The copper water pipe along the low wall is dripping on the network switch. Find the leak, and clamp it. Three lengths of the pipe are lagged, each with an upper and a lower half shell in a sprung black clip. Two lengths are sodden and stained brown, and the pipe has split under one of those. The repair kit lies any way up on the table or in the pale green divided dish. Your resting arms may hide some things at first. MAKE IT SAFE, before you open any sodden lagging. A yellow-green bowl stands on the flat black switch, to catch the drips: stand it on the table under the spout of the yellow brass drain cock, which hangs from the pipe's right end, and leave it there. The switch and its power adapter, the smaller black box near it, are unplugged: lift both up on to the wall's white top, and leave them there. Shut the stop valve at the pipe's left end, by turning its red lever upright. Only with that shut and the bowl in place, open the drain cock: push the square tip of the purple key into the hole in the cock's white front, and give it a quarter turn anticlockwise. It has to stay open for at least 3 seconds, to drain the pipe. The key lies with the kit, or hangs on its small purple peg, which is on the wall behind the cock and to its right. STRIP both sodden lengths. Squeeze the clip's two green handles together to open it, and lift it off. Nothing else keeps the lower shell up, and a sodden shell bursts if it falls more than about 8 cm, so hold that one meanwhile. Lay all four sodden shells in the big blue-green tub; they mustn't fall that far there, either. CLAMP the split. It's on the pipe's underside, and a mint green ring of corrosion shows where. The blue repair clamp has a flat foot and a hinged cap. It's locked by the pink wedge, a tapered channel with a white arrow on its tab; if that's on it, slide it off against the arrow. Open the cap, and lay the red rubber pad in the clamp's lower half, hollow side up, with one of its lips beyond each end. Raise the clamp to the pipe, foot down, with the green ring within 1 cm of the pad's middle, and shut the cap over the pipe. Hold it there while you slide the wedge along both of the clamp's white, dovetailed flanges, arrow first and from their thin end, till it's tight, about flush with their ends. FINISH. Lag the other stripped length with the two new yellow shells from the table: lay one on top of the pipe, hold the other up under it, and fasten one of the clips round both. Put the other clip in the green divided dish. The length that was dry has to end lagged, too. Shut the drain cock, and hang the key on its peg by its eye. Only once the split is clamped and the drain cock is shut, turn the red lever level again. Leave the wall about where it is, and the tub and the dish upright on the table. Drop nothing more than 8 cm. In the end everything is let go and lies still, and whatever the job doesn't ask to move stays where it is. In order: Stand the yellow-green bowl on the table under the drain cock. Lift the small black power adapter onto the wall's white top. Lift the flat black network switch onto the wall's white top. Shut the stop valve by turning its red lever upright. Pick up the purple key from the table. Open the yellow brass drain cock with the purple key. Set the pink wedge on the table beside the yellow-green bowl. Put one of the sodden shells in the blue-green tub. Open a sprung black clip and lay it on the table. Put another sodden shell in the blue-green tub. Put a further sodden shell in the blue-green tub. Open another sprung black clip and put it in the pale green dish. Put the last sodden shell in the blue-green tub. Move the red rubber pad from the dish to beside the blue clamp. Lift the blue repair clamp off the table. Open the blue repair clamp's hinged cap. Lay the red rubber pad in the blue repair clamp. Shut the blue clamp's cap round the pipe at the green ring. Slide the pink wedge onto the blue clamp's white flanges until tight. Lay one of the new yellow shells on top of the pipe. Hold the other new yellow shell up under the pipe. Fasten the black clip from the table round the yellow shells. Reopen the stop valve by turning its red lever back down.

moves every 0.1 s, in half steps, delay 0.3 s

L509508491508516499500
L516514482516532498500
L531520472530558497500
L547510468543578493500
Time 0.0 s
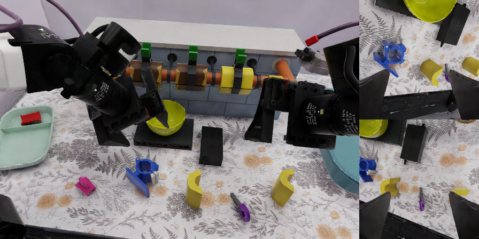C544 R546582330471567569595527514093 L487594340532582547588455518093

L561498473555592490500
L568492476563600487500
L572494476565604486500
L572496476565606484500
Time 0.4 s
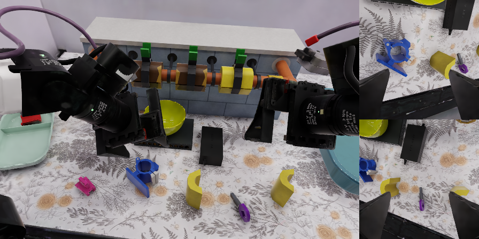C544 R546582330471567569595526514093 L488600334541580544590457493093

L573492471567608484500
L573490471566610482500
L575492465566610482500
L572496463564612483500
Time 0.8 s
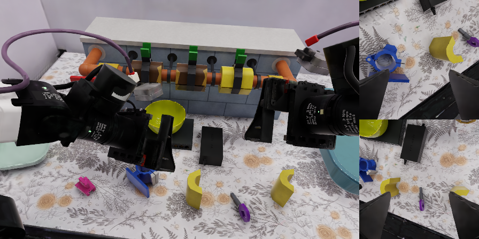C544 R546582330471567569595526514093 L494605329562570537575462445093

L577484467564604481500
L582472474564596477500
L573490484548570478500
L564506493534546482500
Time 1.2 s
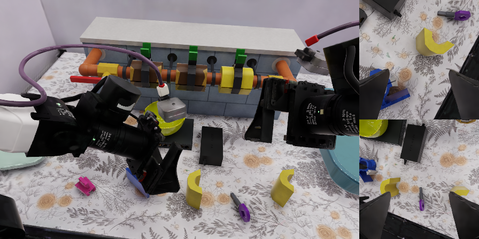C544 R546582330471567569595526514093 L501608324577561517537478410093

L548498500522526483500
L536484502516516484500
L527474503512510484500
L522476499510510485500
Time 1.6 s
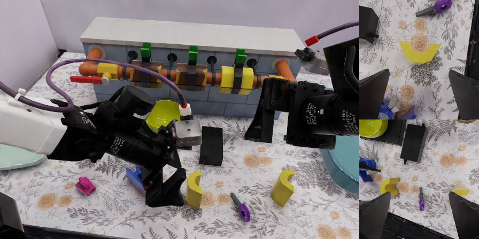C544 R546582330471567569595526514093 L508613321581558501507493400093

L520478498507508487500
L518480496507508489500
L514486496505506491500
L508490497503506494500
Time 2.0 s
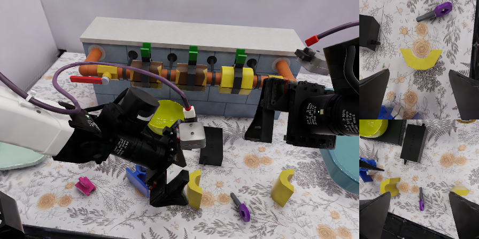C544 R546582330471567569595526514093 L510612322583556502504497400093

L504494500
hold
hold
L496504500
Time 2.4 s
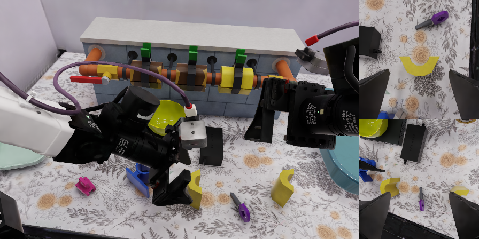C544 R546582330471567569595526514093 L512610321585552500501499400093

L496504502
L496504500
L496504500
hold
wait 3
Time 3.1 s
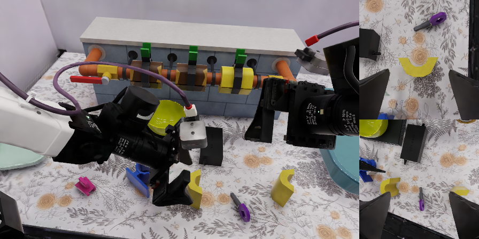C544 R546582330471567569595526514093 L513610321586551499499499400093

L515504504
L531508508502498498500
L537522510
L542526511
L546514515505496493500
L546506519505496491500
L532502512503494494500
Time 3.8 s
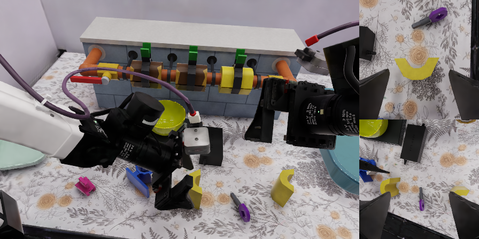C544 R546582330471567569595526514093 L513614321585553498499498400093

L519500510502494496500
L513490509504494496500
L511492509502496496500
L509494507
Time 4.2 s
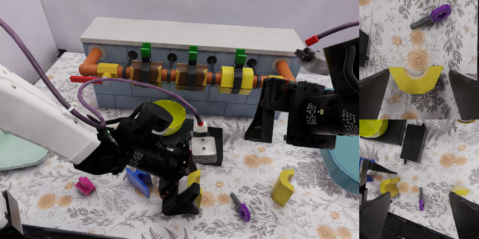C544 R546582330471567569595526514093 L517619320584554497498498400093

L509494505
L507496505
L507496505
L506498503
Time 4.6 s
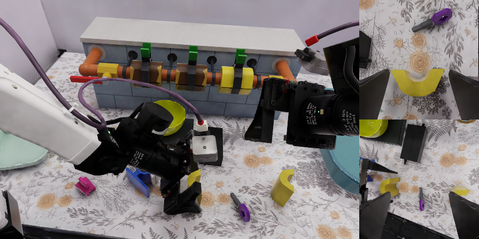C544 R546582330471567569595526514093 L518619321585552498499499400093

L506498503
L504498504
L504498504
L504496504
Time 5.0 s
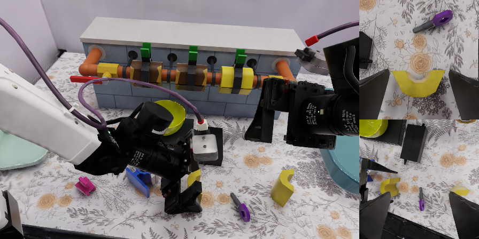C544 R546582330471567569595526514093 L518619321585552499500499400093

L504496504
L504496502
L504494502
L504496502
L502496502
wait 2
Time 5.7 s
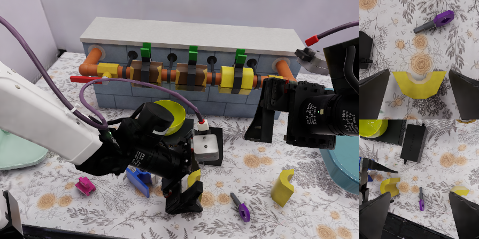C544 R546582330471567569595526514093 L518619321585552500500499400093

hold
L500500500500500500460
L500500498500500500460
L500500498500500500460
L498500500500500500460
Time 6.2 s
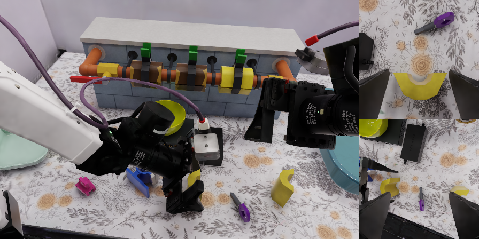C544 R546582330471567569595526514093 L519618322586552500500499400087

L498500500500500500460
L498500500500500500460
hold
hold
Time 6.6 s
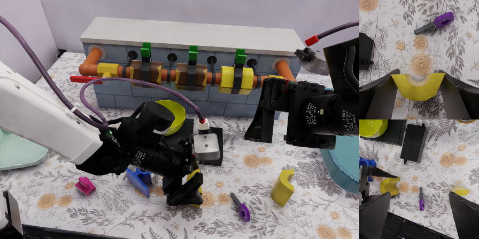C544 R546582330471567569595526514093 L519618322586552500500499400061

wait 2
R516488496 L498470498
R531478492502500502500 L496438496500500502490
R541474491 L491424493509512511490
R541470489 L489422489518522520490
R521482492502494500500 L475464475529542543490
R505494493500492498500 L457510459536556564490
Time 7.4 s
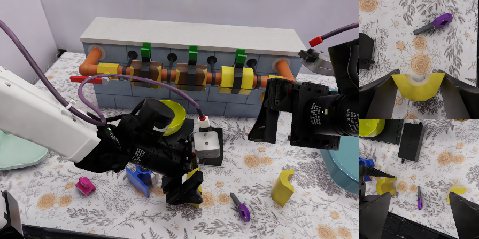C544 R549582330472568568596527512093 L519614322586552500500499400061

R496494496502492498500 L444536454543566578490
R494492501502494500500 L434546455550570583490
R494490501 L427556460552572587490
R494492501 L421556465554574586490
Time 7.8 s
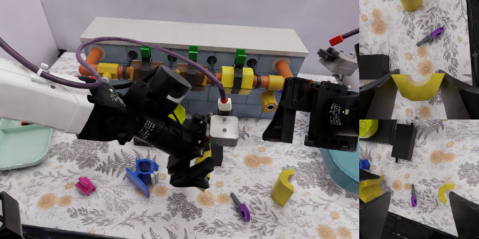C544 R554581329473568569596527511093 L521601320579560494482514403061

R496490500 L422556471556574584490
R496490500 L423558477556574582490
R496490500 L425562482558574582490
R496490502 L430562488560574580490
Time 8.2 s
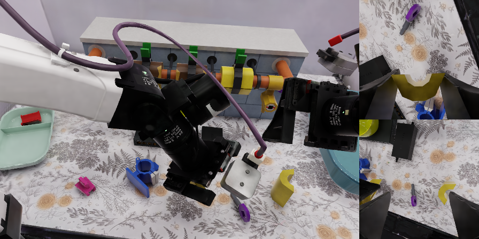C544 R554582329473568569596527512093 L518605314552585491444526421061

R498490502 L435560491559572578490
R498490502 L437558495557570574490
R498490502 L440558505547556561490
R498492502 L443558511536542550490
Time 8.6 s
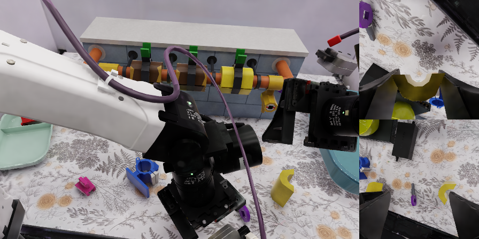C544 R554582328472568568596526513093 L513613309524597500416520449061

R498496502 L460548517526524531490
L476544517516514520490
L483530512510510513490
L483518510507506511490
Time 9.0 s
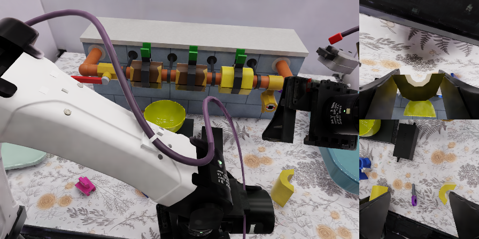C544 R554581329472567569595526513093 L509623306499598520402503481061

L475512507506506513490
L468512506506504515490
L466512506504504518490
L464512504504504518490
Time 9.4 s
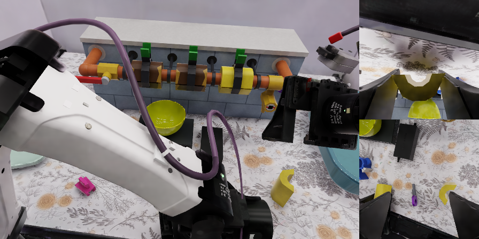C544 R553580329472567569595526514093 L510626307500597523401504484061

L466510504504504516490
L472508501503502512490
L482502500501502510490
L490500499
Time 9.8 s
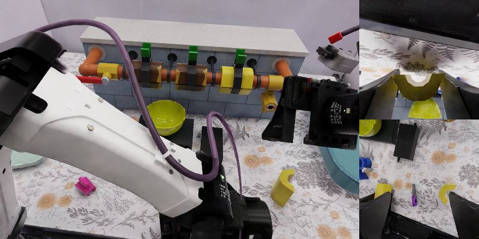C544 R553580329472567569595526514093 L509627308499597525401503485061

L496500500
hold
L504498500
L506498499
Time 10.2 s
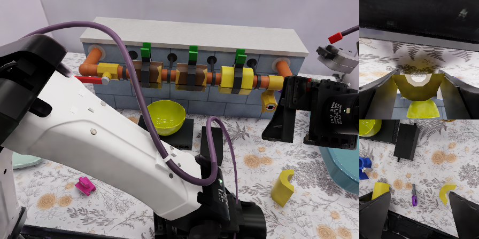C544 R553580329472567569595526514093 L506628308494596526401497486061

L506498499
L506498499
L506498499
L506498499
L506498499
L506498499
L504498500
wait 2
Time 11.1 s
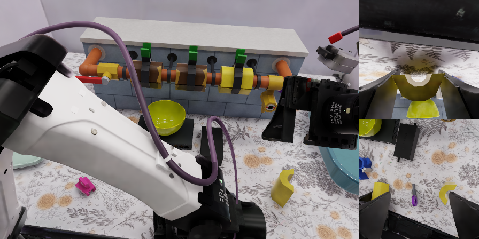C544 R553580329472567569595526514093 L506627308494596526401497487061

hold
R477512511505486493500 L500500500500498498526
R456524519509472487500 L500500500500498498526
R414524536518446480500 L500500500500500498525
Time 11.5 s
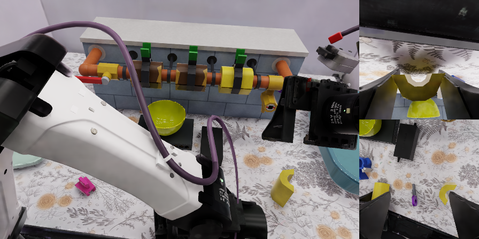C544 R553580329472567569595526514093 L506627308494596526401497487061

R389526551527430471500
R372530559532416466460
R364524564540410465460
R361512568545406469460
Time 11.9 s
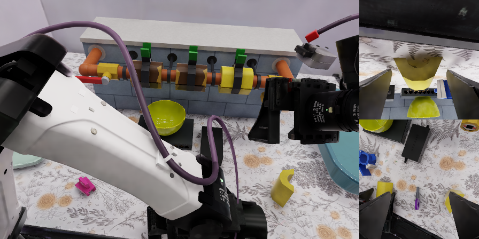C544 R547581330465566567594524526093 L506627308494596526401497487086

R355494573549402472483
R353496571547400472488 L507464493500500496500
R356508565545398471500 L517428486499500494500
R373518555539404471500 L518412484499500492500
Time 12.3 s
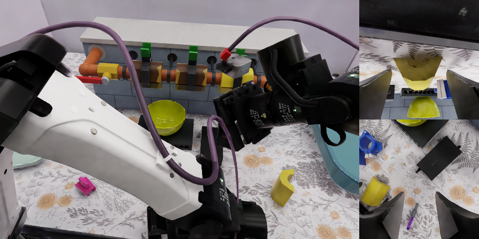C544 R525591339450569552573501568046 L506627308494596526401497487086

R389526547535412474500 L516404480499498492500
R424522537528438485500 L492448485500498500500
R451520526521460492500 L473492491501498510500
R479510510514478498500 L473510495501498512500
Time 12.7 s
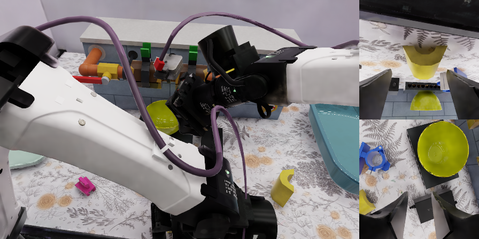C544 R506594348440569539539482591038 L509622308496597526401499487086

R487496506508486501500 L477510497501498508500
R490492503506490503500 L483506496501498506500
R492494499502492502500 L485506496501498506500
R494494499502494502500 L487504495
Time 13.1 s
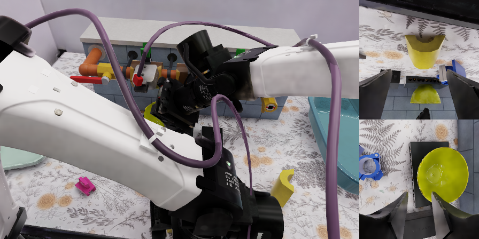C544 R496599353436570532514470594038 L509617306497597526401501487086

R496496498 L489504495
R496496500 L489504495
R496496500 L490504497
L492504499
